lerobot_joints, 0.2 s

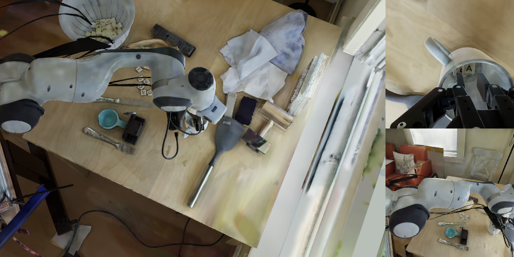R joints -12 70 -11 -44 9 112 -4, 762 -222 69, -1 0 -100, 24 97 -1, 25. Camera 572 -611 1395, 12 26 -96, 92 -39 1
{"j1.pos": -11.6, "j2.pos": 69.8, "j3.pos": -10.6, "j4.pos": -43.8, "j5.pos": 9.5, "j6.pos": 112.3, "j7.pos": -3.7, "grip.pos": 28}

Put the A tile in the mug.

{"j1.pos": -11.0, "j2.pos": 65.9, "j3.pos": -10.8, "j4.pos": -48.6, "j5.pos": 9.5, "j6.pos": 112.9, "j7.pos": -3.5, "grip.pos": 28}
